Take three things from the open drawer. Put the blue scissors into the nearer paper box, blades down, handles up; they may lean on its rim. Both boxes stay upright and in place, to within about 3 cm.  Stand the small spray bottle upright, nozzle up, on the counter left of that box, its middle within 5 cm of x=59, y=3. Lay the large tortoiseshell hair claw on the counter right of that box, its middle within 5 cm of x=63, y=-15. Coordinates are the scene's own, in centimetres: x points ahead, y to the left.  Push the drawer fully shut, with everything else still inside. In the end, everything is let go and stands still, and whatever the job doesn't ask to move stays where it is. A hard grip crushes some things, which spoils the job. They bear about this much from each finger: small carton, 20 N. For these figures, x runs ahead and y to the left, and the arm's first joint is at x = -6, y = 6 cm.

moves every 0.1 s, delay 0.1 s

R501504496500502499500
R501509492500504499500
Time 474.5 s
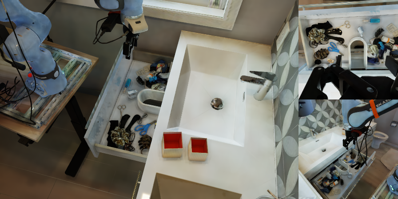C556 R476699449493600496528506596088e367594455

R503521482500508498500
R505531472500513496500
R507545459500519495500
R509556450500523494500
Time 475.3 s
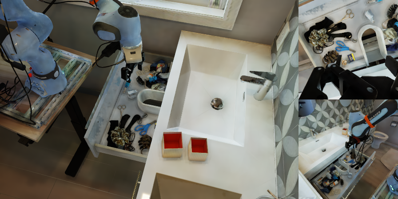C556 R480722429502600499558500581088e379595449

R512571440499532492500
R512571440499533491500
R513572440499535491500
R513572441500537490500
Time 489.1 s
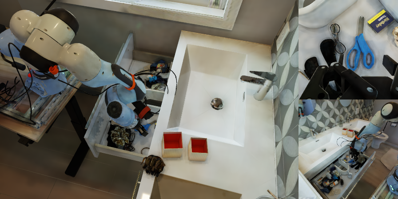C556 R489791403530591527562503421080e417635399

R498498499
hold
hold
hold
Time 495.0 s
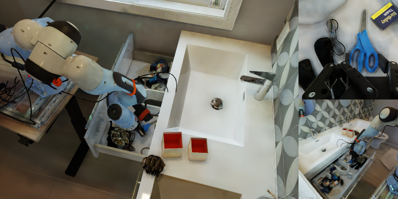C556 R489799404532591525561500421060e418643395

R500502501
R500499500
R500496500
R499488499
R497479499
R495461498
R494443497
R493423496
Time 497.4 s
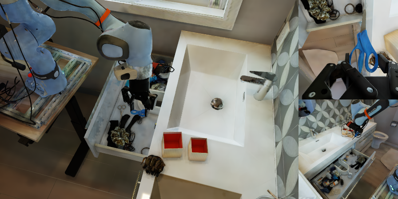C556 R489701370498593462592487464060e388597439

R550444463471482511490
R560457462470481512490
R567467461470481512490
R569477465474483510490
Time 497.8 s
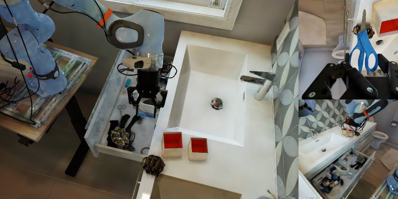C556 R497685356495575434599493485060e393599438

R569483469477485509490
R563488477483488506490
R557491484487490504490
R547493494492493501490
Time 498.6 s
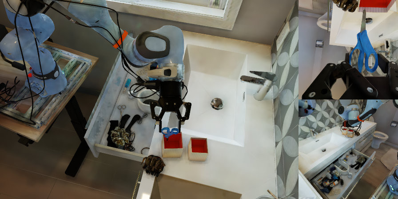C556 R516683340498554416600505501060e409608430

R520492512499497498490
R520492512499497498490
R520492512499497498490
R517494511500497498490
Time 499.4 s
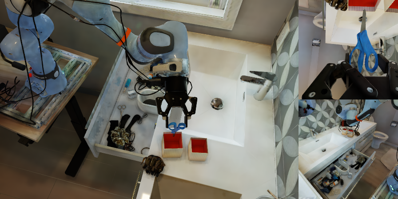C556 R521680343501553415600503504060e411609431

R500502500
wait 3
R500505501
R500510500502499500490
R500523499503499500490
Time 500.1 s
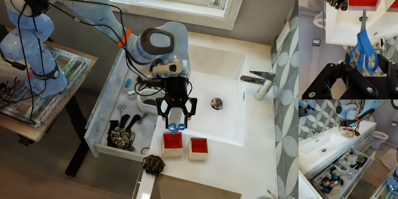C556 R521681343501553415600503504060e411609431

R500535497503500500490
R499547495503500500490
R498554494
R499554494
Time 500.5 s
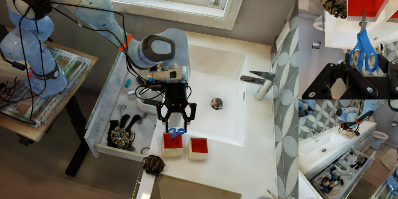C556 R522690342501555416600504504060e414611429

R499551494
R499539495
R499528496
R499514498
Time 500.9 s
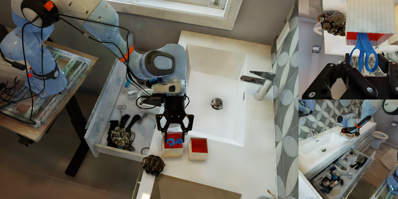C556 R521706341500556417600505503060e418616427

R500504499
hold
R500498499
R500498499499499498516
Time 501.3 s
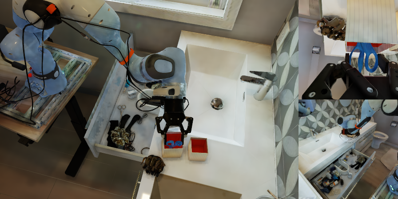C556 R521708340500556417600505503060e419617426

R500498499499499498516
R499498499499499499516
R498499500500499499509
R497500501
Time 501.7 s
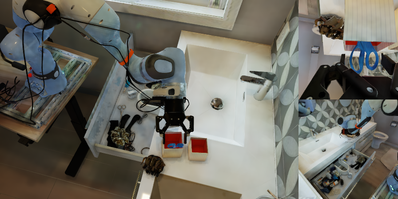C556 R522707340501555417600503504076e419617426

R496500502
R496500502
R496499502
R497499501
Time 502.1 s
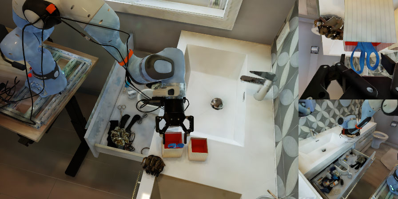C556 R522708340502555417600503504076e419617426

R497499501
R498499500
hold
hold
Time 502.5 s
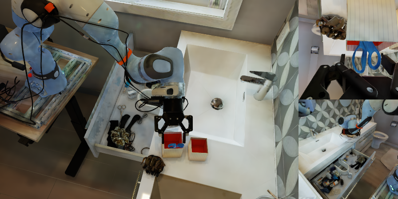C556 R521707340502556417600503504076e418616426

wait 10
R501499503
R501496506
R500492515
R498488523501501501500
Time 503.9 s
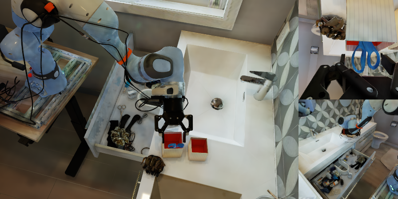C556 R522707342503556417600502505076e418615427

R491487538504503502500
R484487551507506503500
R475493566512509504460
R469499576516510506460
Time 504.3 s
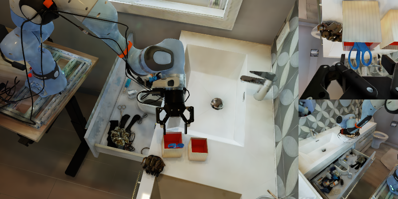C556 R522705353502561421600501503072e416613430

R463509581521511507462
R459517583524512508472
R458526582526512509482
R459531581526512509492
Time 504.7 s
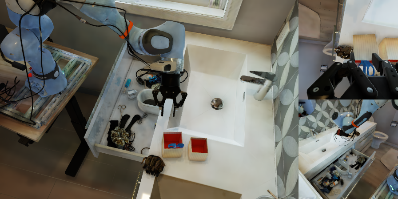C556 R514709378492577437600505493033e412609435

R461537579527512509500
R462541578527512509500
R463543577528512509500
R464544577528512508500
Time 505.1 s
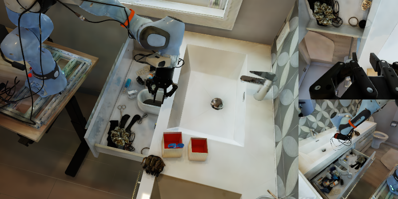C556 R506720398482589457598512484033e411608436

R465545577528512508500
R467547576528511507500
R470549576527510506500
R472551575525510505500
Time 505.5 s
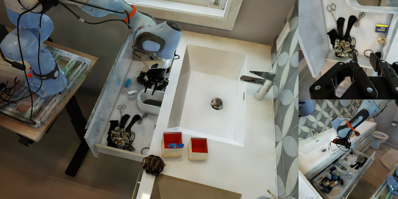C556 R495735423472595487594525477033e412608436

R472552574523509504500
R471552575522508503500
R471551575521508503500
R470550574520508503500
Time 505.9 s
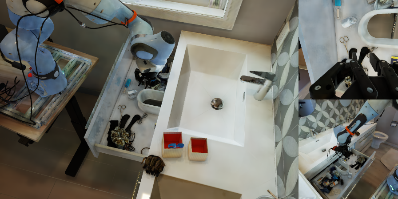C556 R486751445468594509591533475033e415611435

R471549572520508503500
R471549570519508503500
R473549562517507503500
R475548554515506503500
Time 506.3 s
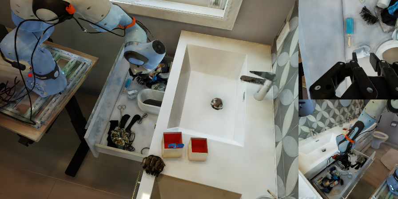C556 R477766465467591527588539474033e421616433

R478546542512505502500
R480545533509504502500
R484539523507503501500
R487533517505502501500
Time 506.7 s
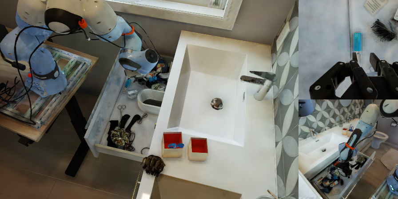C556 R470778475467588535587542475033e427623431

R491524512503501501500
R494517508
R497510505
R499506503
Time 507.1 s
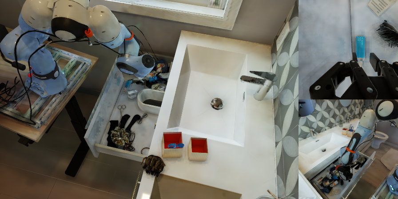C556 R467785478468587537587543475033e430628429

R499504502
R500504501
R500503501
R501502501
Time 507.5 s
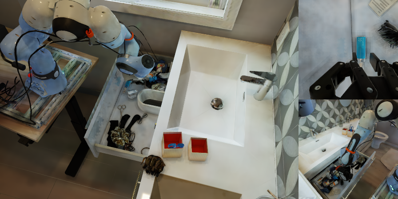C556 R466785478467587538587544475033e431628429

R502501500
R503500500
R502500499
hold
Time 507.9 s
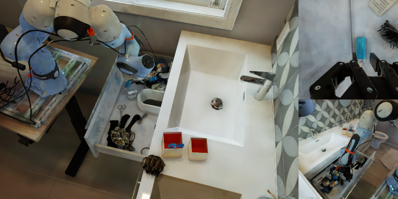C556 R467786478467587537587543475033e431628431

hold
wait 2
R498504503
R498509504501499501500
R494519506
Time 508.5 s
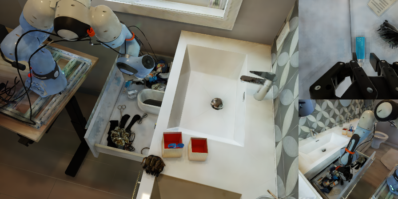C556 R467786479467587538586544475033e432630430

R491528507
R490529506
R492528505
R496519503
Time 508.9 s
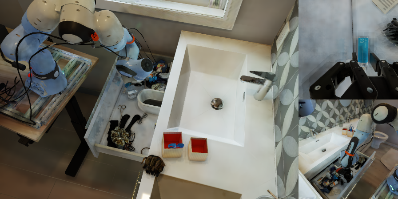C556 R464792480465586538586545476033e434633430

R501510501
R503504500
R504501499
R503501499
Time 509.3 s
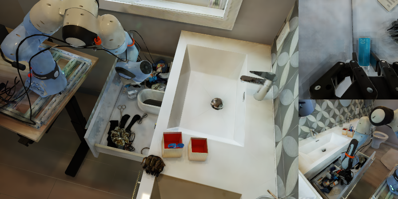C556 R463796481465585539586546476033e436636430

R502501499
hold
hold
hold
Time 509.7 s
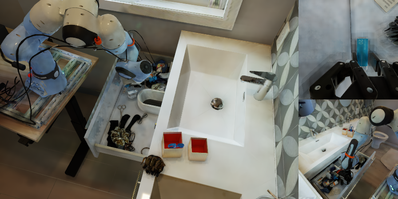C556 R463796481466586539586545476033e436636430

hold
R498500499
R498500499
hold
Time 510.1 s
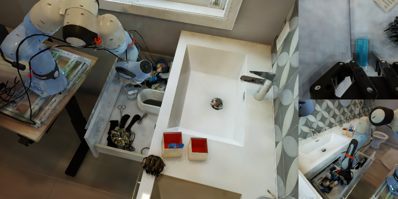C556 R464796481466586538586544476033e436636431

hold
R497500500
R496501501
R495502501500500500495
R495502501500500500495
R495502501500500500493
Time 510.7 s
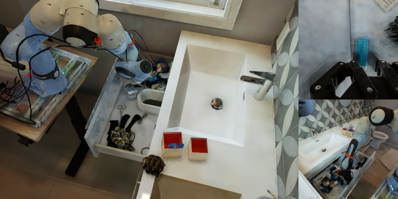C556 R463796481466586538587544476030e436636431

R497501501
R497501501500500500472
R498500501500500500475
R498500501500500500477
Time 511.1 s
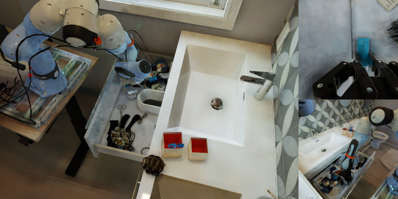C556 R463796481467586538587544477022e436636431

R498500501500500500478
R498500501500500500478
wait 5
R499497500
R500494500
R503485500
R505476500
R509462503
R511448506
R512437504498499501490
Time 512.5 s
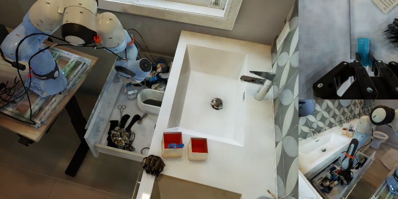C556 R465792481468587537588542477022e434632432

R513431500495499501490
R514430488491497500490
R515431477487495499490
R516435458480491497490
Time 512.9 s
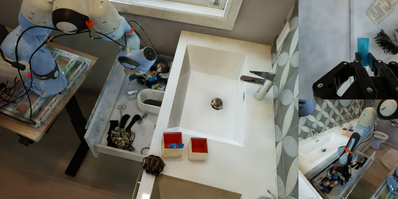C556 R471779481469589532589539478022e428623435

R516439441475489496490
R517442429472488495490
R519443424471487494490
R520443422470487494490
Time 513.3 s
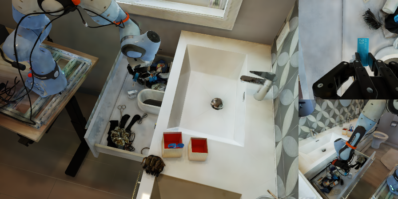C556 R479762461474597503595526483022e417611443

R520444422470487494490
R521444423470487493490
R522445423470487493490
R523445423469487493490
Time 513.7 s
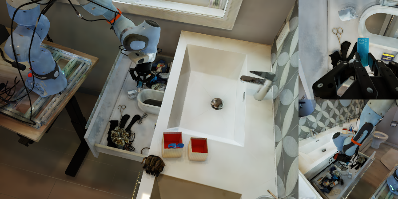C556 R486750440484595474599515492022e410606446

R523445423469487493490
R523445424469487492490
R524445424470487492490
R523445423470487492490
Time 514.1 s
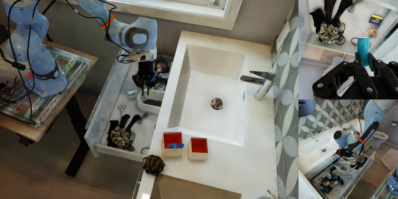C556 R495735414501581442600504508022e405603446

R522445423471488492490
R522447424471488492490
R522449425472488492490
R521459432475490492490
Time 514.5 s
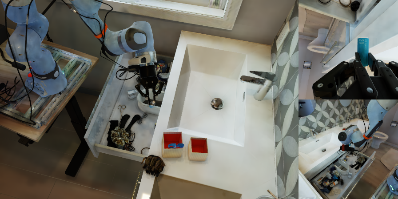C556 R502724394516563424598500521022e404603445

R521468439478491493490
R519482451482494494490
R520495461486496496490
R519504473490499497490
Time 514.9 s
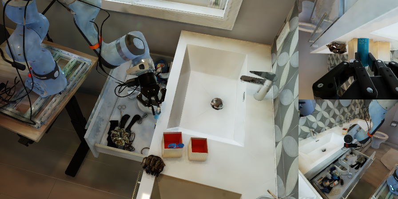C556 R507716377530544415594500533022e405604443

R519508482494500498490
R517507487496501498490
R515503488497502498490
R512498489497502498490
